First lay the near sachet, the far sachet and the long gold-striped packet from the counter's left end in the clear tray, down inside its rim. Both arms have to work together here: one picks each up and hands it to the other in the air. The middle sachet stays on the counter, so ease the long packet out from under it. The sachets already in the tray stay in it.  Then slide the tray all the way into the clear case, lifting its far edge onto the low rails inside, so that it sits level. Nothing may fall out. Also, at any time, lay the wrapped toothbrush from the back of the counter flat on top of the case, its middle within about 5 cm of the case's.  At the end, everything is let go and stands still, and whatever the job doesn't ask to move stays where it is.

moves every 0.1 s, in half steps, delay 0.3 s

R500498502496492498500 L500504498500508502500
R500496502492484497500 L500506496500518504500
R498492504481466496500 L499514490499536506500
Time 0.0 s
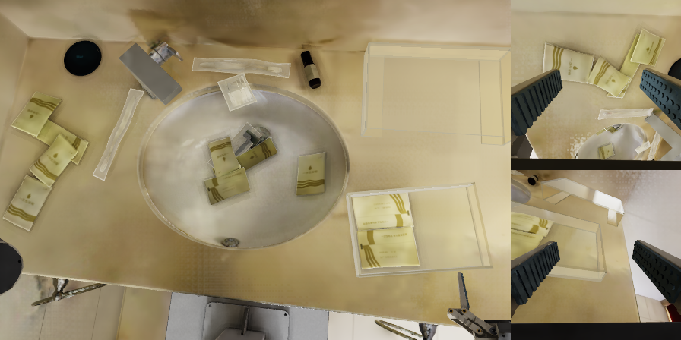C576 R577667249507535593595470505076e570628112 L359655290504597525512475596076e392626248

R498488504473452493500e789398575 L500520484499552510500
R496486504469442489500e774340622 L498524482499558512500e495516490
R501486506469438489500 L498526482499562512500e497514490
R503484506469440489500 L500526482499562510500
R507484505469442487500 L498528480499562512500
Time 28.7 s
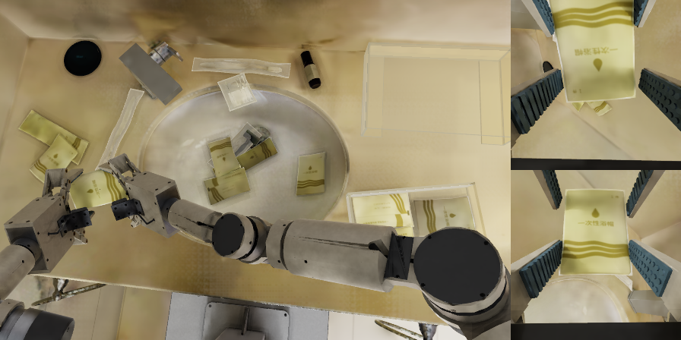C576 R415663285421552533489435576068e540601247 L405662282491580559503559420075e396651211

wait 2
R515502505 L501488492
R527504507 L504476483
R563504504496500500490 L480478504490510501500
R592504498492500499490 L457484527480518502500
R616502494487504495490 L434506559474524503500
R629500485485504493490 L418530585468530505500
R633500482485504493490 L411538590466528505500e454460599
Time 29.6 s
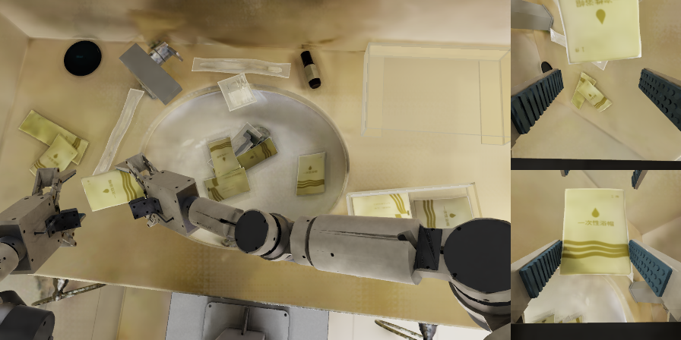C576 R425663285421553532489437577068e549600249 L402658281494584554498554416075e396648217

R633500482483504494490 L411540590466528505500e457450591
R633500480483504492490 L414544585464530504494
R633500482483504492490 L414544585466530504494
R633502482483504494490 L423540576470526505491
R633502484483504494490 L431536568472522505494
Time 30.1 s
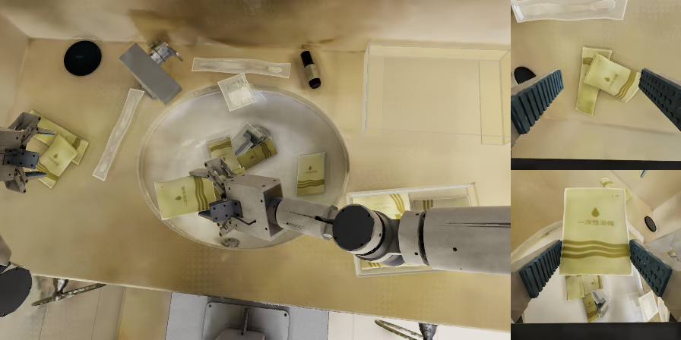C576 R463663280426562525488451587068e581587250 L378669306501597523468522408074e384635245

R633504482485504493490 L453524547482516502495
R633506482485506493490 L473512527490510501500
R633508482483506494490 L487506511494504501500
R633510480483504494490
R633512480485504493490 Le518488498
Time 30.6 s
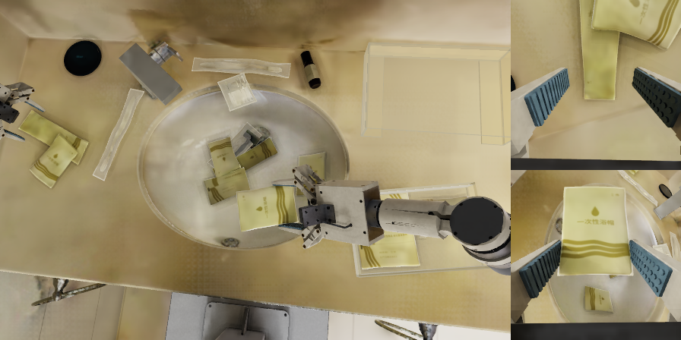C576 R498664274430570516488467594068e605575239 L362677321500600502451502413065e373619262

R631512482485504493490 Le522486498
R631514482483504494490 L506500499
R631516480483504494490
R631516480485504493490 L504502502
R631516480485504491490
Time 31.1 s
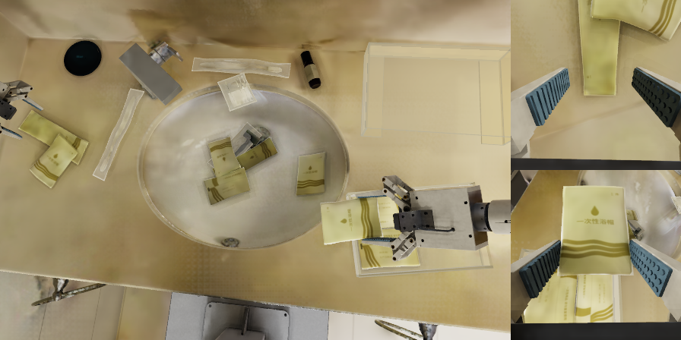C576 R533667267435576506490483598068e620567225 L362677322500600501451501413065e373615263

R617514482485504493490 Le518488498
R603512483487504495490 Le520486498
R571510489492502497490 L506500499
R542506494496500496490
R520504496
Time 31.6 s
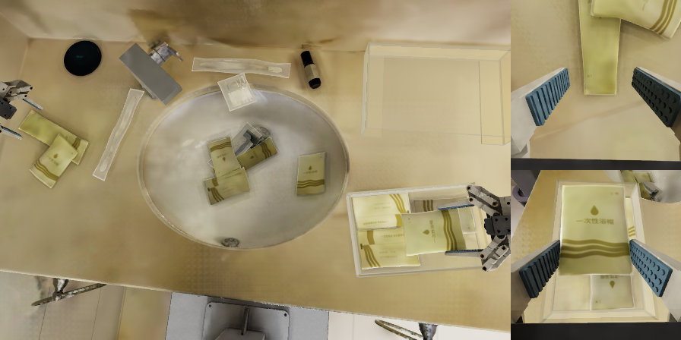C576 R566671262439579497493498600068e626565217 L362677322500600501451501413065e375614263

R506502499
hold
hold
hold
hold
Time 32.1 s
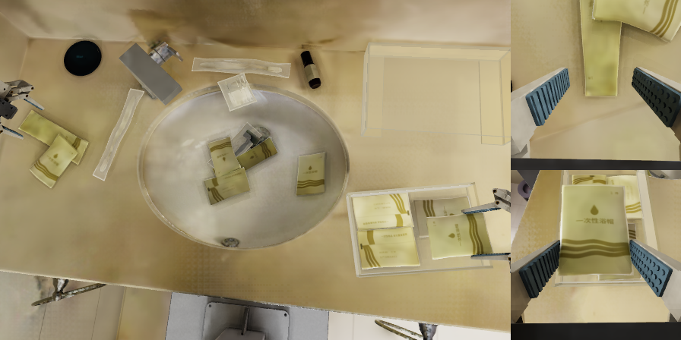C576 R571672261440580496493500600068e627565216 L362677322500600501451501413065e375613263

hold
R500512500 L498512498
R500524500 L498522498
R502532496 L500530496
R505538493 L500534496500498500500
